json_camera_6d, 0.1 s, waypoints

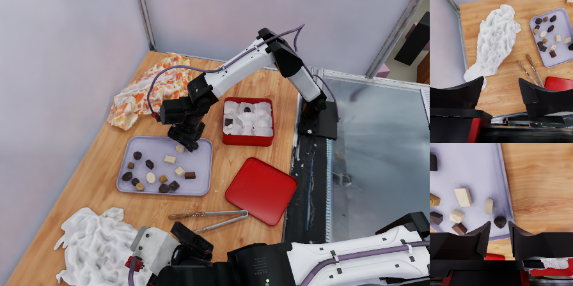R -83 1 941, -32 45 83, 30 -79 54, 44. L -88 255 534, -70 11 71, 39 -77 51, 86. Camera 817, -1 -55 -83
{"right": {"position": [-0.083, 0.001, 0.941], "rotation": [-0.898, -0.421, -0.124, 0.297, -0.790, 0.537], "gripper": 0.044}, "left": {"position": [-0.088, 0.255, 0.534], "rotation": [-0.598, -0.632, -0.493, 0.393, -0.767, 0.507], "gripper": 0.086}}

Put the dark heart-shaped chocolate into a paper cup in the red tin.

{"right": {"position": [-0.081, 0.006, 0.948], "rotation": [-0.904, -0.407, -0.131, 0.278, -0.792, 0.543], "gripper": 0.044}, "left": {"position": [-0.088, 0.254, 0.534], "rotation": [-0.599, -0.633, -0.491, 0.394, -0.767, 0.507], "gripper": 0.086}}
